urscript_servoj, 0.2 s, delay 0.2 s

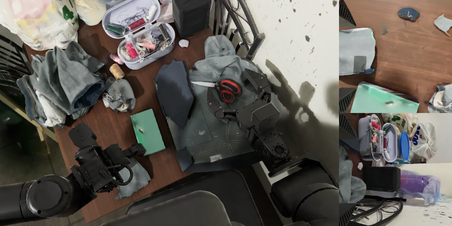R joints 49 -9 -7 -147 -11 17 3, 381 -240 146, 96 13 -24, 13 -99 0, 108. L joints -89 54 -118 -148 155 -26 76, 252 113 53, 0 0 -100, 29 -96 0, 104. Camera 142 -61 854, 26 0 -97, -32 -94 -8
servoj([0.8527, -0.1573, -0.1164, -2.5657, -0.1846, 0.2881, 0.0537]) # right
rq_move(0) # right
servoj([-1.5580, 0.9406, -2.0509, -2.5828, 2.7072, -0.4574, 1.3286]) # left
rq_move(9) # left

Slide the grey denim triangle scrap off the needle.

servoj([-1.6121, 0.9740, -2.1356, -2.6392, 2.6920, -0.5070, 1.3029]) # left
